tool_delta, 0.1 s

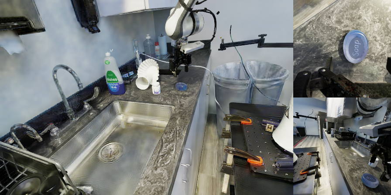R 156 331 867, 1 100 1, -83 2 -56, 88. Camera 569, -6 46 88, 99 14 0

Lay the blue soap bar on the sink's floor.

R499503540499500500500
